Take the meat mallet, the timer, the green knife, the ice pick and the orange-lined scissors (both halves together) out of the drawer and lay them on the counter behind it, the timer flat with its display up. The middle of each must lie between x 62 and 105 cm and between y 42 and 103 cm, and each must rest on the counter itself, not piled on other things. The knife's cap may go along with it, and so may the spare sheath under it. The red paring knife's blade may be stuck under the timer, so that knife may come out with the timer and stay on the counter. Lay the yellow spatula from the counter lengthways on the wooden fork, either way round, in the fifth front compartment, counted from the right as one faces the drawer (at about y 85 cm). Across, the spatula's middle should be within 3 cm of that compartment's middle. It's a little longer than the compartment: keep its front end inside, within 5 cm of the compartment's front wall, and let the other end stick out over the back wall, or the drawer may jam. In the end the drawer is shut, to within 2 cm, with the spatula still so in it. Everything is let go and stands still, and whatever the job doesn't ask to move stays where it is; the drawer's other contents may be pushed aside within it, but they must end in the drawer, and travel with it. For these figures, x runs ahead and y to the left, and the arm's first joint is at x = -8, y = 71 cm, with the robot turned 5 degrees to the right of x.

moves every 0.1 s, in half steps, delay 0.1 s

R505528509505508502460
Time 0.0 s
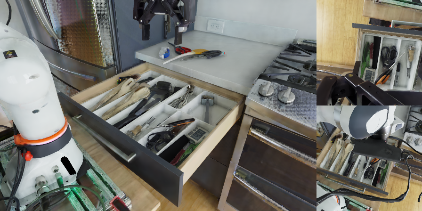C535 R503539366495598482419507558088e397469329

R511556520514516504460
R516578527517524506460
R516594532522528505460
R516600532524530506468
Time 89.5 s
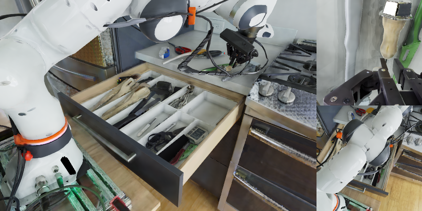C535 R588598470492595531442470576018e495515380

R489400482496514498540
R478412470494526499540
R467450456489540500540
R460482447488548501539
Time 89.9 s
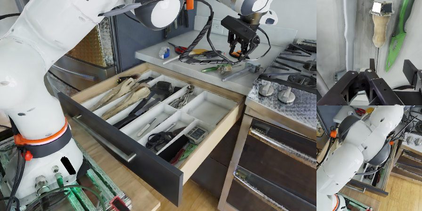C535 R587584468495595530447472580053e492507378

R460502442487552499529
R462510439486554496520
R460508438487554494510
R458504442488554492500
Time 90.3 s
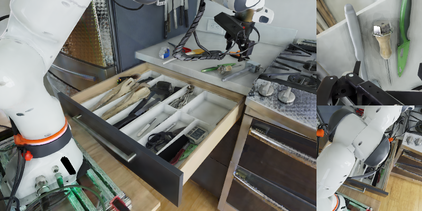C535 R582584459500597524469477592087e486495374

R458498443488554492500
R459496446488554492500
R461494450489554491500
R462494454487552490500
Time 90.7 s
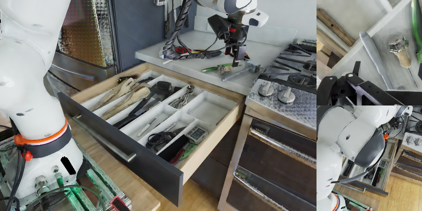C535 R577585450505598517492483598088e480486372

R464496459487552490500
R465496462487550490500
R466496465488550488500
R469498466488548488500
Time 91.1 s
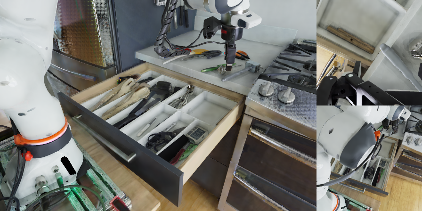C535 R570586438509599507523491597088e471479371

R470500469488548488500
R471502472488548488500
R472504474488546488500
R471506476488546488500
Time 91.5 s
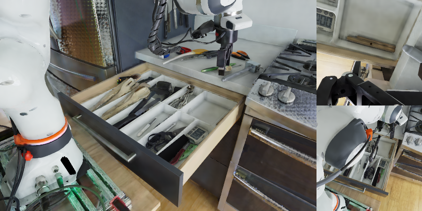C535 R565588429511599497548497587088e466475371

R468510470487540490500
R462514463489536491500
R458520457493522492500
R457524454495510491500
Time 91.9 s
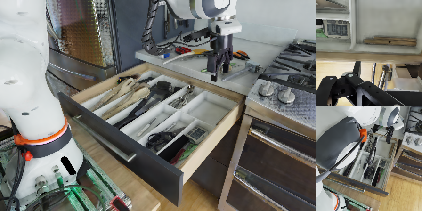C535 R559591420510599488567502574088e462472371

R460528453498500490500
R474518475500496489500
R477522478502494490500
R478526477502494490500
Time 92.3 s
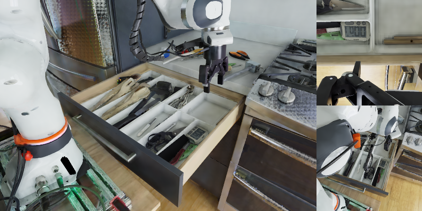C535 R551597409509599486571504570088e457470368

R476534471502492490500
R485524484500492489500
R486528483500490489500
R486530483502490490500
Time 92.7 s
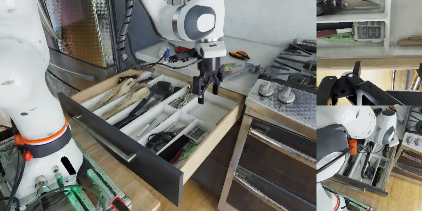C535 R545603400509599486572503570088e455468366

R481538474502492490500
R491526487501492492500
R498536490501492492500
R504546495502492490500
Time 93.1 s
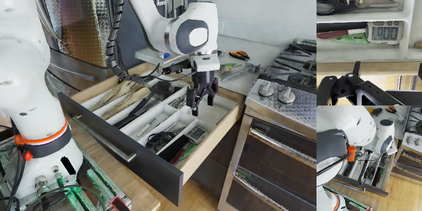C535 R540610392509599486572503570088e455468365

R508556497502492490500
R511552505501492492500
R521554516503492493500e547526523
R530552525503490493500e551530528
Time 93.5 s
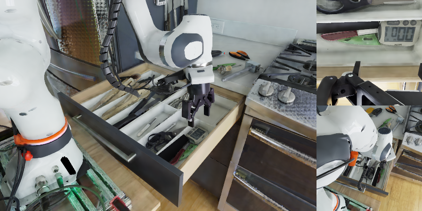C535 R536617386510598485572503570088e457469364

R534548531503490493500
R534546535501490494500
R534540537501490494500
R537532539501490494500
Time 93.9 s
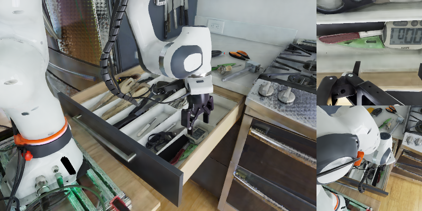C535 R536623384510598486572503569088e461471366

R539528540501490492500
R544526540501490492500
R544526540501490492500
R543526541501490494500
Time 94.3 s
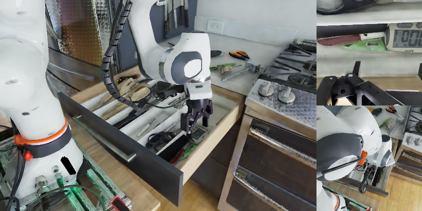C535 R536626383510599486572502570088e464472366

R543522541501490494500
R542516543501490494500
R540510542501490492500
R539508544501490492500
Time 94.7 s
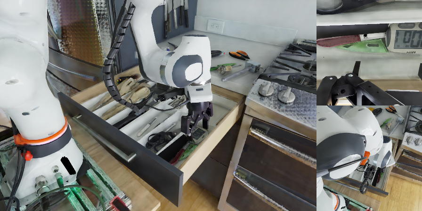C535 R536628383510599486572503570088e465474367

R539506544501490492500
R537508543501490494500
R534508537501492494500
R525506527500496496500
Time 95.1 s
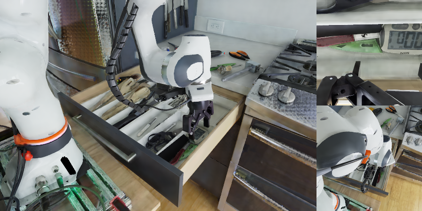C535 R538629386512598487570501572088e466474368

R518504513
R510500502
R503498497
R498496495
